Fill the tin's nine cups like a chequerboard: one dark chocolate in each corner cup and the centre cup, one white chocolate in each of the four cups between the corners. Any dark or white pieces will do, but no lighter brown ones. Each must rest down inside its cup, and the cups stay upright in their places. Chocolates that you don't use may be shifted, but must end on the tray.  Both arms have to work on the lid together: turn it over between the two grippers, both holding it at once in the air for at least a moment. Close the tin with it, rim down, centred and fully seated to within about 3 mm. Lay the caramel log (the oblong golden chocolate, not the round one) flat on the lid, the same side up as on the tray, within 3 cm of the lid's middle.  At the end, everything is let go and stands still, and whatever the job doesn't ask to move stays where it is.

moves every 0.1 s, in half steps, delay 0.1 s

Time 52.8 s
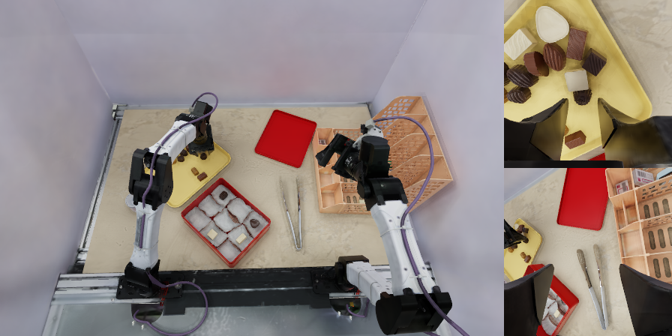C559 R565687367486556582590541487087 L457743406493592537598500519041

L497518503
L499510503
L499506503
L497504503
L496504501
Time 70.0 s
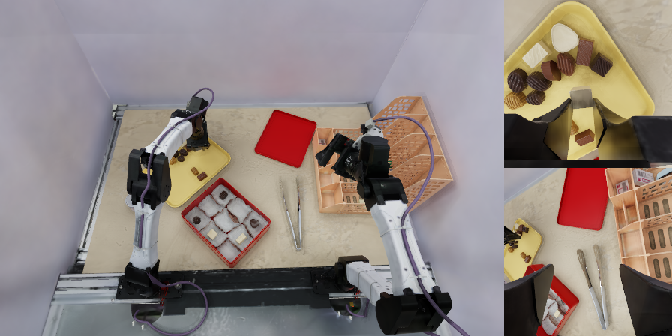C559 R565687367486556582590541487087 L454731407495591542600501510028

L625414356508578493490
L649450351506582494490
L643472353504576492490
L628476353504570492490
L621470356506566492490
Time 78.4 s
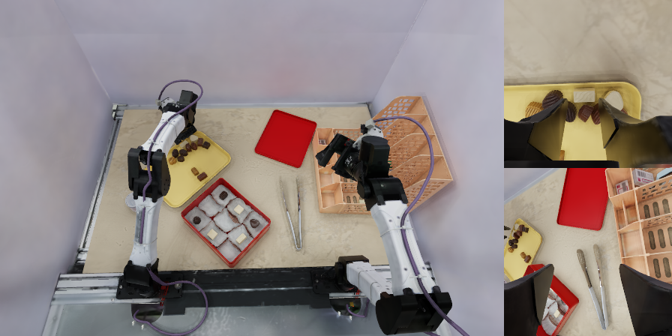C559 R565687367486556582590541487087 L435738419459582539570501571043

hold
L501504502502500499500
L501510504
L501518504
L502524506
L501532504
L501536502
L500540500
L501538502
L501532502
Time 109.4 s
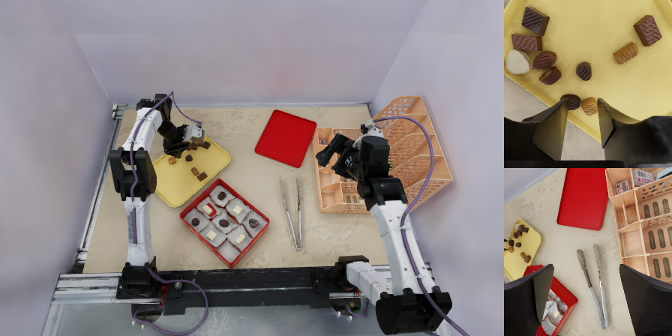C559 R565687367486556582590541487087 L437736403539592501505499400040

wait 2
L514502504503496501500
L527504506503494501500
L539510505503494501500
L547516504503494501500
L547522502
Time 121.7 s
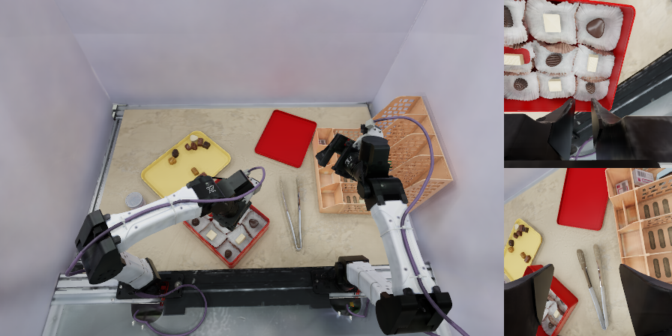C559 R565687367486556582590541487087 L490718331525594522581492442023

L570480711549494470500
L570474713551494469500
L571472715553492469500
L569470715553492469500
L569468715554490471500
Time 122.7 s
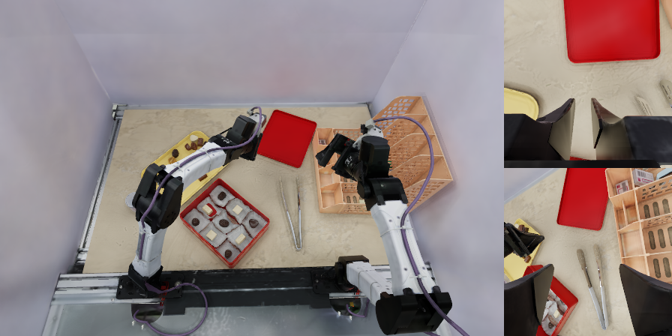C559 R565687367486556582590541487087 L508725404537567564590491457023

L552466689551488476500
L544484654544490480500
L537498625538494482500
L528516583528496489500
L523522560522500491500
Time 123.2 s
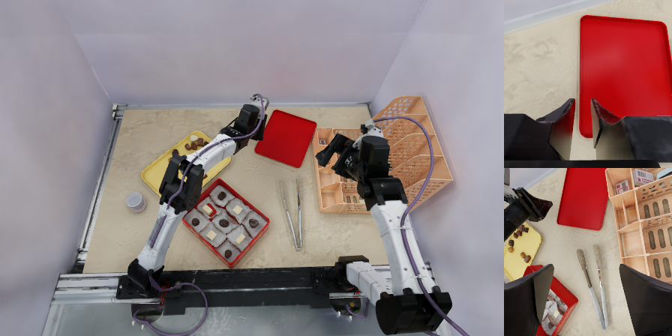C559 R565687367486556582590541487087 L514734430538552576592489462023

L519510540519500494500
L516496533517500495500
L515478529517502495500
L513470527517502495500
L512464526517502495500
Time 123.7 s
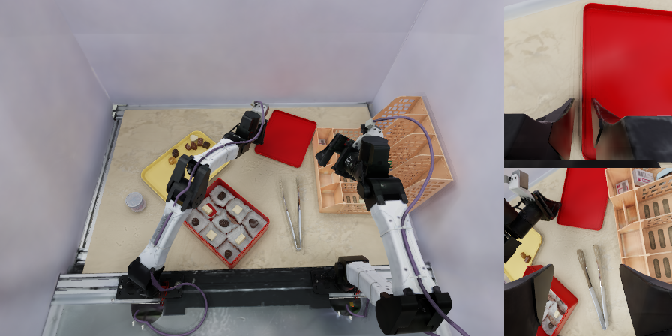C559 R565687367486556582590541487087 L515743432538552576592489462023

L512464526517502495500
L512464524515502495500
L511466522515502495500
L511468522515502495500
L511468522515502495500
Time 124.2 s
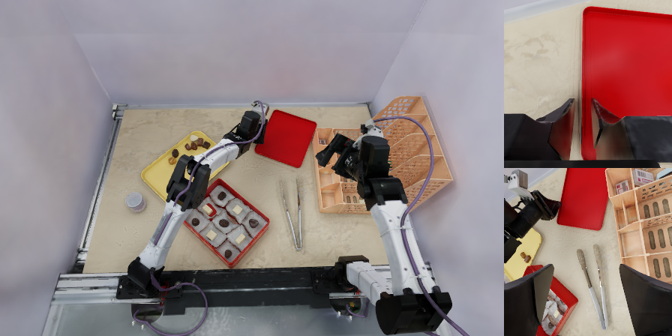C559 R565687367486556582590541487087 L516742432538551577592489462023

L508470520513502496500
L507476515510500497500
L502484508
L501494502
hold
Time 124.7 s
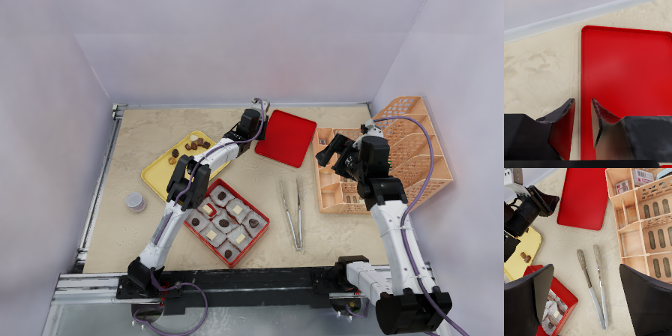C559 R565687367486556582590541487087 L517738435540545580591489461023

L499504498
L499504498
L499504498
L499504498
L499504498
L499504498
L499504498
L499504498
L499504498
L501504497
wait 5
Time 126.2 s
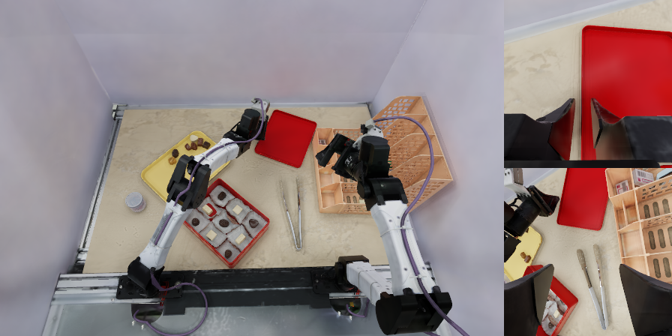C559 R565687367486556582590541487087 L517738435539545580592490461023

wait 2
L501504502
L499508504
L499514504
L499518504
L499516504
L499512504
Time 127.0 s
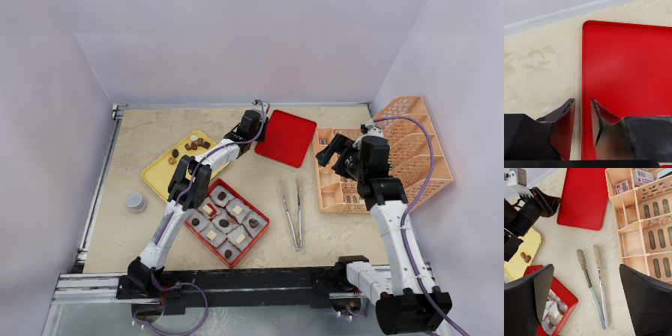C559 R565687367486556582590541487087 L516742435539547579592490461023

L500510506
L502504506506500498500
L502506506506500498500
L500506506506500498500
L499508504
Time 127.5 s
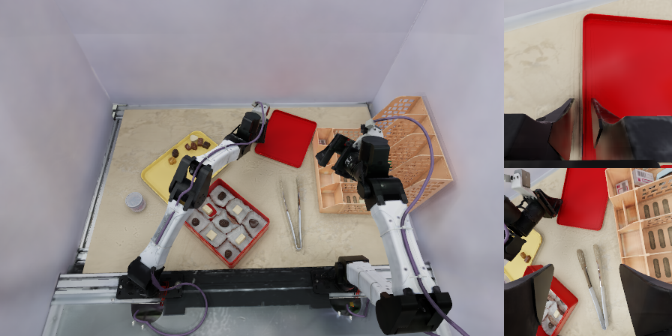C559 R565687367486556582590541487087 L517744435539547579592490461023

L499510504
L499512503
L499516503
L498514501
L498514501
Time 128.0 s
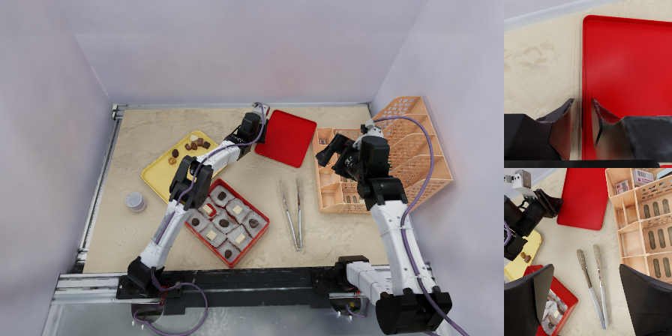C559 R565687367486556582590541487087 L517745436539546580592490461023

L498510501
L498510501
L498510501
L498510501
L497510499
L497510499
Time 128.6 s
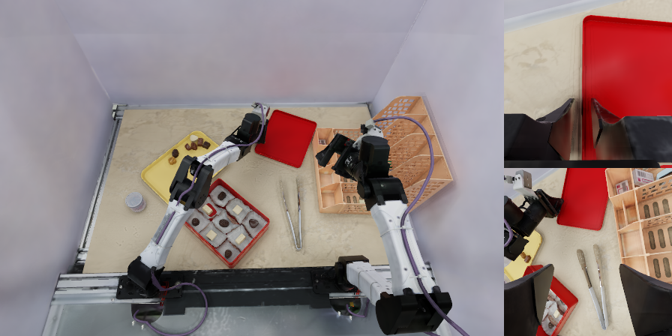C559 R565687367486556582590541487087 L517745436539545580592490461023

L497504499
hold
hold
hold
hold
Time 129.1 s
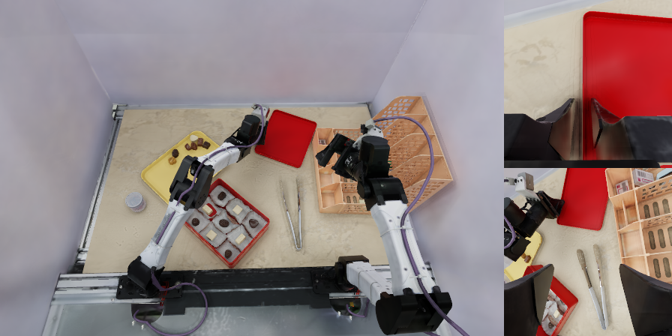C559 R565687367486556582590541487087 L517746436539545580592490461023

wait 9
L498498501500500500478
L500498500500500500478
L498498501500500500487
hold
hold
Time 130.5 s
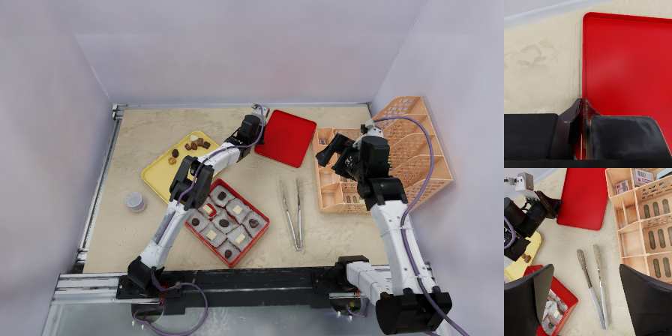C559 R565687367486556582590541487087 L517746436539545580592491461002

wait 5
R490492495510490497460 L497484503500500494499
R479484488517480493460 L492468507500498487499
R451462469540452481470 L487444512500496481499
R426444452558426470500 L482420516502494474499
R410434446568412464500 L486398515503494468499
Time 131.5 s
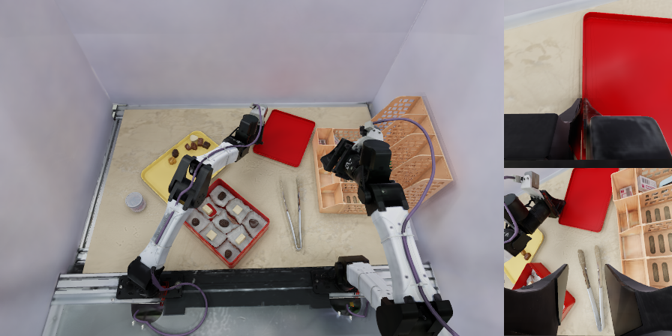C559 R561684363478547586593537504047 L513746437538546580592488463002

R407428449572408461500 L493374511505496463499
R409434457572410461500 L505354509508498460499
R409444455569410460500 L513342508512498457499
R414450451568412462500 L515350500512500459499
R416452444568414462500 L512364492510502459499
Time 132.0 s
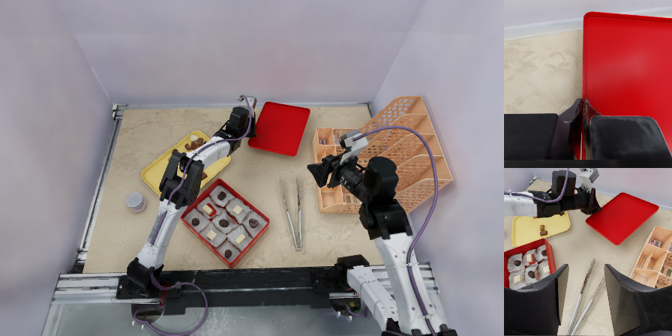C559 R546671354441521578580505560046 L508734437539542582592476468002

R418454439568416464500 L508378487509502462499
R419458435568416464500 L509378489511502461499
R415452430572410463500 L499372463501516468499
R410444425576406462500 L490366434492530473499
R412432425575406464500 L473360387482542474499
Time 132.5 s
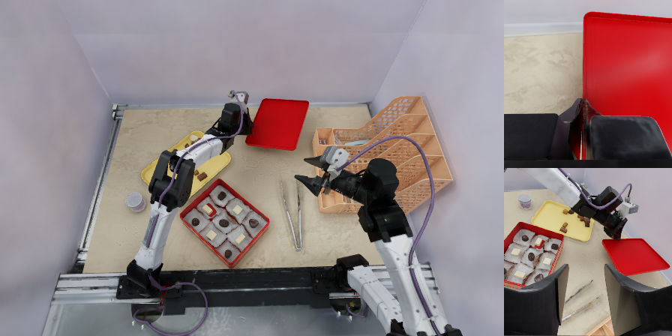C559 R532663344412512546539462584046 L504726431546544578588464469002

R419444429568410464500 L460362351474550477499
R434458437556424470500 L451378322466554479499
R446468441546436473500 L451394310461558481499
R460482452531450480500 L452412305459558483499
R474486458522462485500 L449428300456560486499
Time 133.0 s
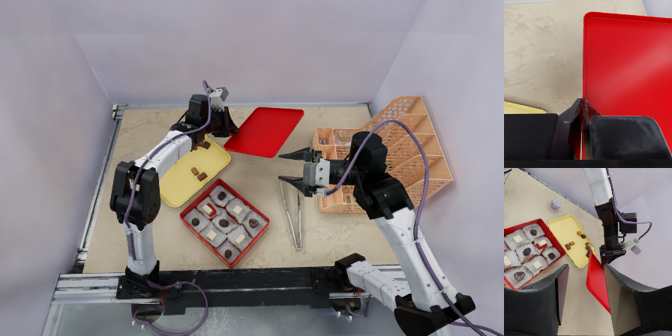C559 R518652337402519509493430571046 L489705404565551556576449458002

R481490466514472491500 L451436310459556488499
R483490472508478493500 L454438319460554487499
R488494474503482497500 L465444346467546487499
R493494479499486498500 L471446367473540487499
R498500480497490499500 L484446400481532487499
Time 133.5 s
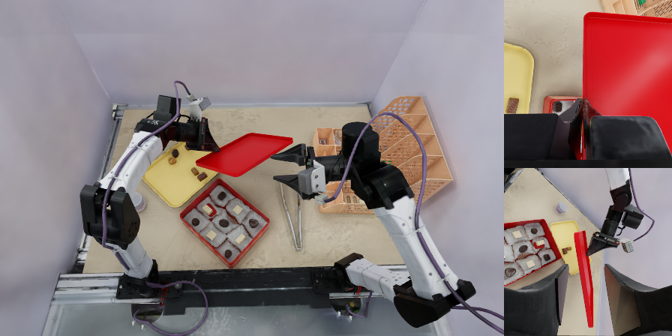C559 R516650335403523501483425563046 L476697377575559528565439455002

R498500482496492499500 L492442427490526486499
R498498482496492499500 L501442449495522485499
R497498484496492499500 L505446463499518484499
R497498484496492499500 L510452472500514485499
R497500490496494501500 L514456477500512485499
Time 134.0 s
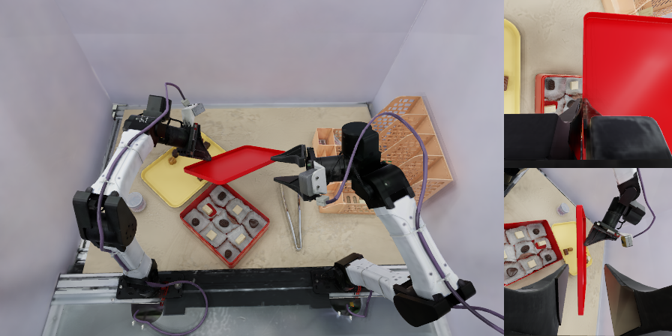C559 R516649333403523499482425564046 L472694370577560519562436454002

R498502494 L517456480502510485499
L518456484502510485499
L518456484502510485499
L519458486502510485499
L517462486502508487499
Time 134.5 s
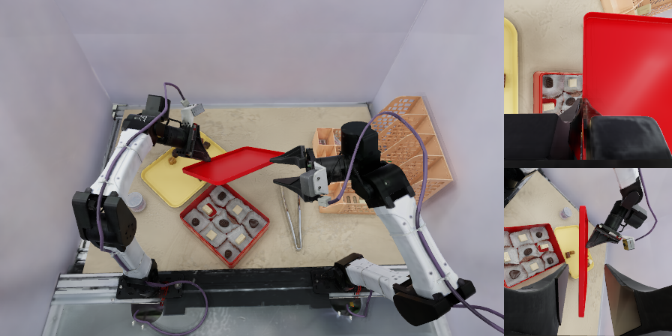C559 R516649332403522497481426564046 L472692369579559518560435453002

L515474487501506489499
L510486491500504494499
L507494496
L504500499
hold
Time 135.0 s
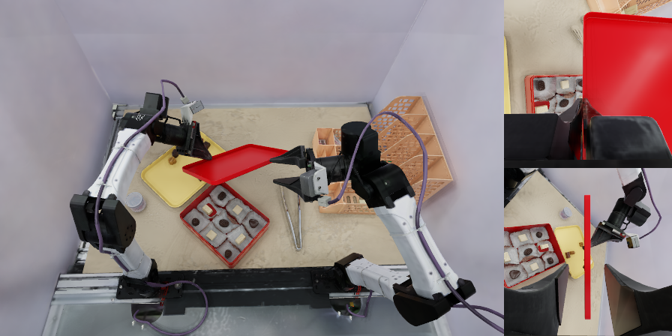C559 R516649332403522497481426564046 L474688367582555517555433451002

hold
hold
L499502503
L499502503
L499502503
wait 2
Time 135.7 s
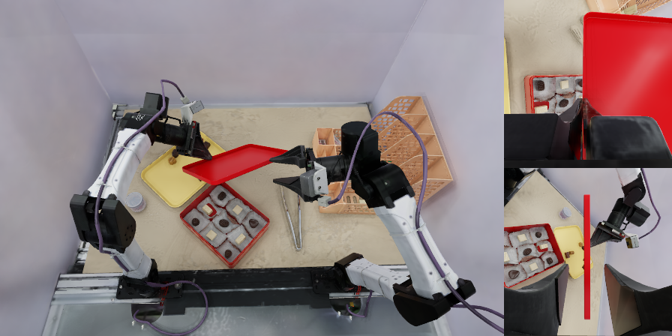C559 R515649332403522497481425564046 L474688367582555517555433451002

hold
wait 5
R491500511504504501500
R480500523509506503500
R461516535509506503490
R447528546509506503490
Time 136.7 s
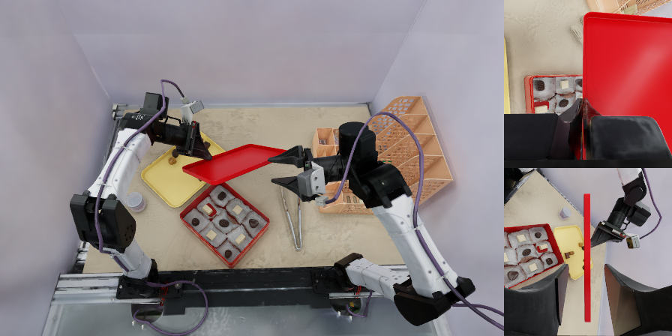C559 R513651334402522497481425563044 L474688368582555517555433451002

R448536548507506502493
R453538550504506501500
R467528542504506499500
R475518533
R484512524502504499500
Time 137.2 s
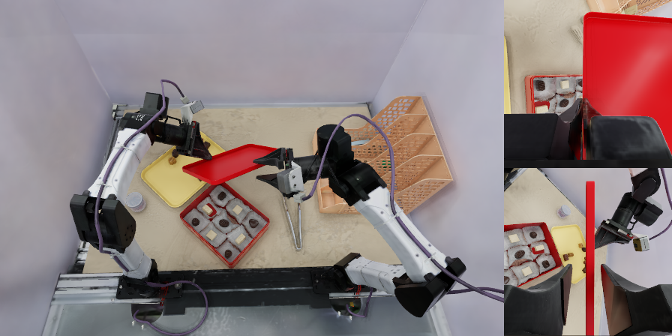C559 R505659339403522497481425563037 L474688368582555517556433451002

R489512518
R492508515
R495506512
R495504510502502499464
R497504509501502497464
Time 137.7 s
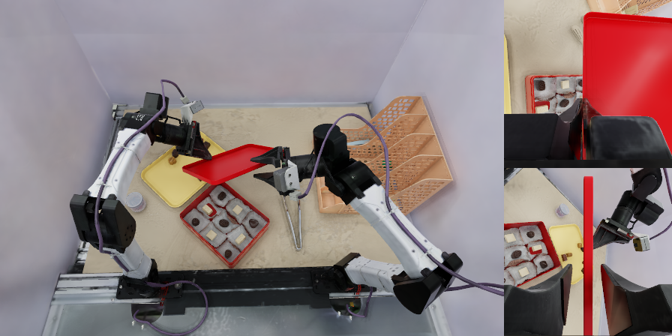C559 R504659340402522497481424563024 L474688368582555517556433451002

R497504509499502498477
R496504508499502498490
R496504508501502497489
R498502507501502497489
R498502507
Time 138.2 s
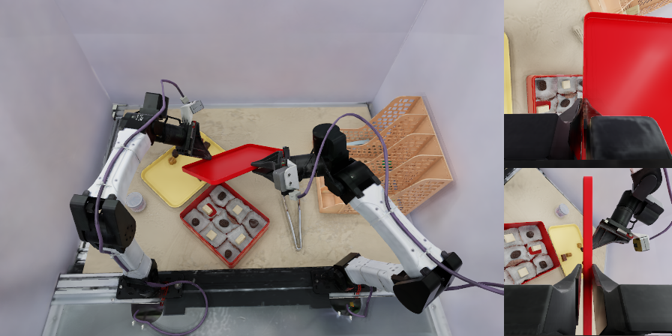C559 R504660341402522497481424563012 L473689368581556518557434451002

R499502504
L503498497
L505500496
L505498496
L505500496
L505500496
